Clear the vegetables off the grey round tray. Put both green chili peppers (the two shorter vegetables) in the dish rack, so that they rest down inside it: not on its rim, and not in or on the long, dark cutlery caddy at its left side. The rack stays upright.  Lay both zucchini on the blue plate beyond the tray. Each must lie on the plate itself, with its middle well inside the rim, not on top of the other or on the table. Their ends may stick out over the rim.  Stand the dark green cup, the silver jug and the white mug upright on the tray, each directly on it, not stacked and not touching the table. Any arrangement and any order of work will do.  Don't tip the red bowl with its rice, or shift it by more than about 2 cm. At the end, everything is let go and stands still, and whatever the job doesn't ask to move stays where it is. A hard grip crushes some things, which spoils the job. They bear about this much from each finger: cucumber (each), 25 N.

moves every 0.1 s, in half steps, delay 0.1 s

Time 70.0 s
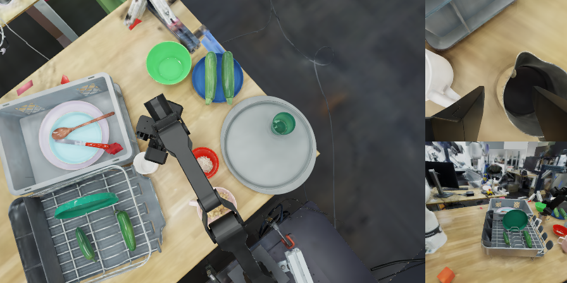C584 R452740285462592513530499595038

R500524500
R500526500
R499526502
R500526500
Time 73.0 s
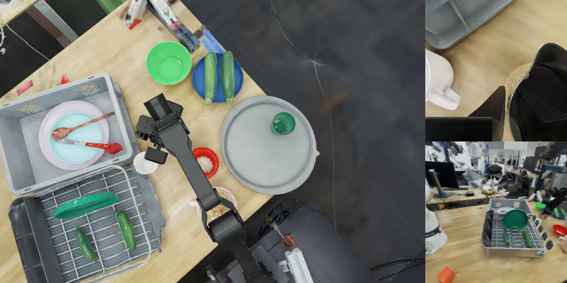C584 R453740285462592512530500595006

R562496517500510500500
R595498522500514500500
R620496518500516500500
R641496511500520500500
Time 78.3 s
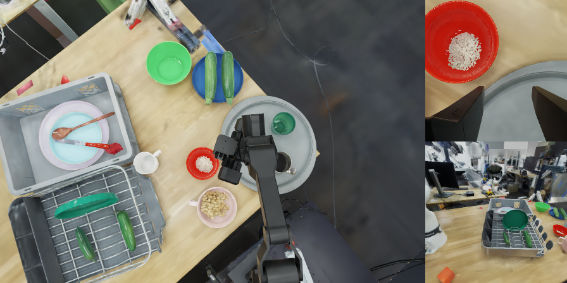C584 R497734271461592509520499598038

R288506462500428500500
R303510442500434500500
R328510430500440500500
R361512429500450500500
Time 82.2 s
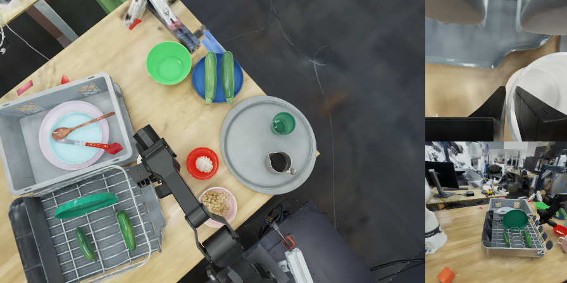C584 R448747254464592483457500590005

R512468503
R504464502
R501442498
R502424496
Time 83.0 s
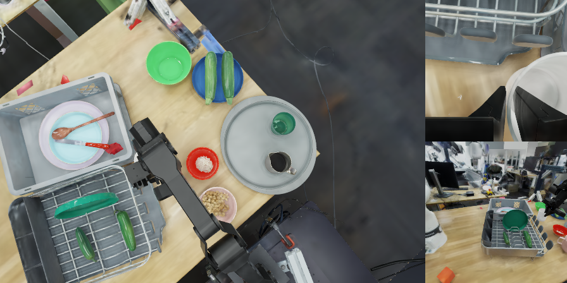C584 R450720253464592483457500590005

R508438492
R502478496
hold
hold
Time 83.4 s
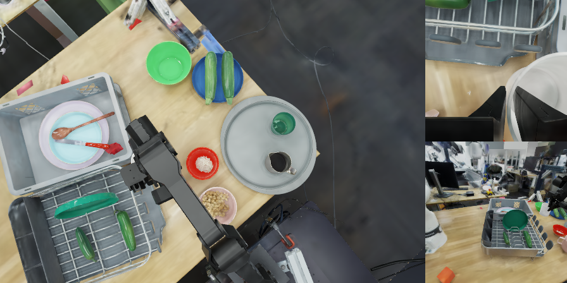C584 R451713252464592483457500590005

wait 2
R510504508
R536516532500508500500
R573536559500518500500
R610554578500524500500
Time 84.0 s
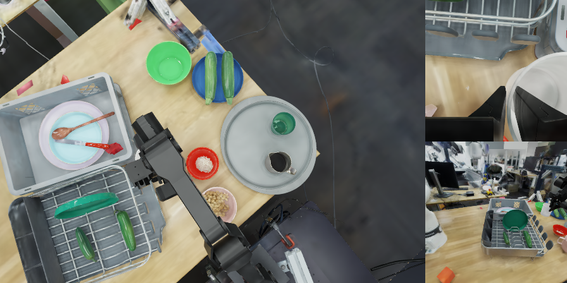C584 R456715256464592484460500591005

R643568583500528500500
R665574573500532500500
R679578555500534500500
R679576533500534500500
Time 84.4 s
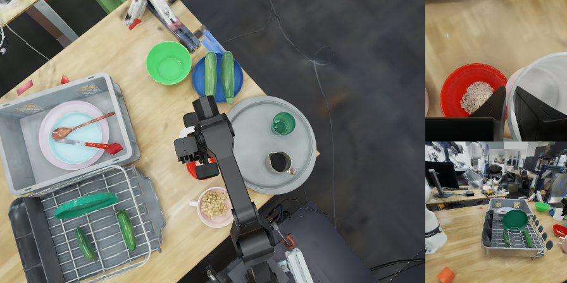C584 R485728271461592492479500598005

R666570513500532500500
R640560498500528500500
R605546487500520500500
R562528487500512500500
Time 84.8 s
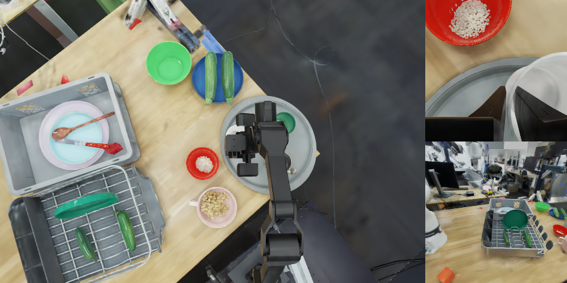C584 R516741273460592500500500600005

R524512495
R503502499
hold
hold
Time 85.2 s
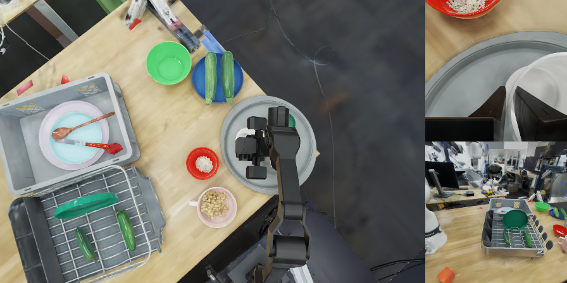C584 R521743272460592502503499600005

hold
R501508498
R501518498
R502522496
R501522498
R500522500
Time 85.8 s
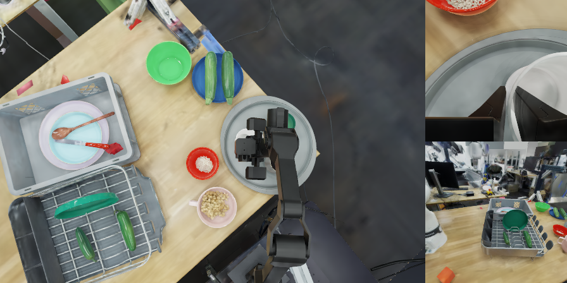C584 R521746271460592502503499600005

R500522500
R501514498500500500534
R501506498500500500534
R500502500498500499525
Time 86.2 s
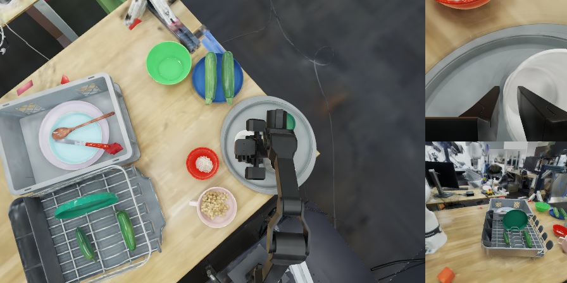C584 R522749271460592502503499600025

hold
hold
hold
hold
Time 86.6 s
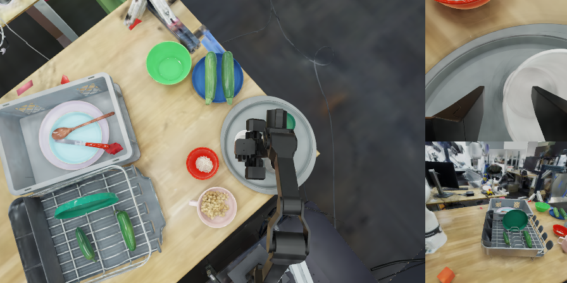C584 R522749271460592502503499600037

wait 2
R501486498
R501470498
R502442496
R499424491
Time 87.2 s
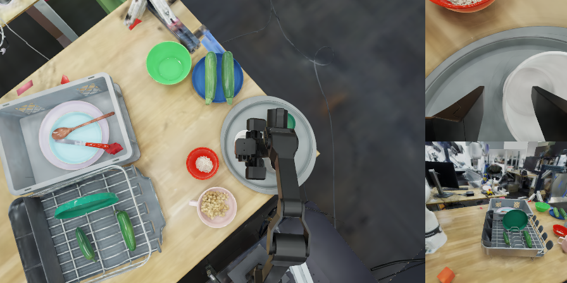C584 R522744271460592502503499600037

R502406486502500501540
R500400478502500501540
R503398473500500500535
R502398468500500500514
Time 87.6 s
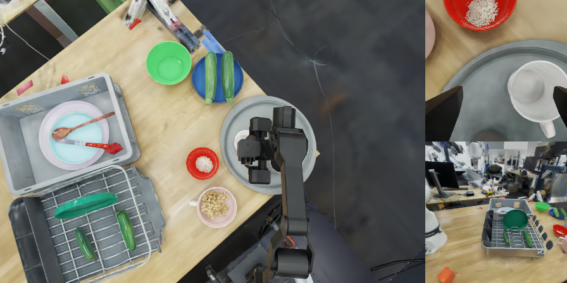C584 R522725267460592502503499600082

R502438479500500500505
R500480494
hold
hold
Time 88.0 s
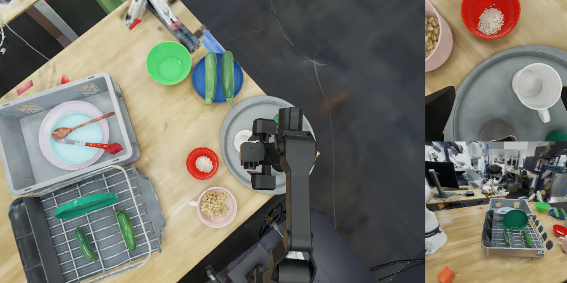C584 R523717265460592502504499600085

hold
hold
hold
hold
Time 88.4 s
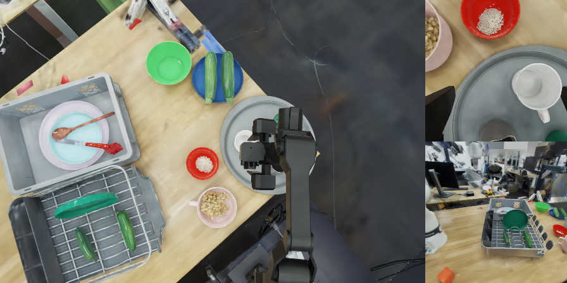C584 R523717265460592502503499600085

hold
hold
hold
hold
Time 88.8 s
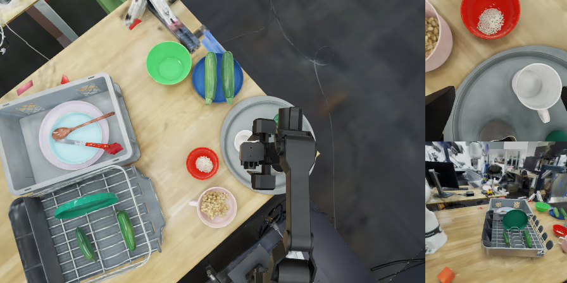C584 R522717265460592502503499600085

hold
hold
hold
hold
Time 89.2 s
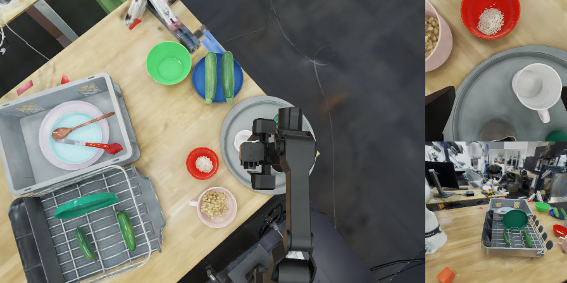C584 R522717265460592502503499600085

done
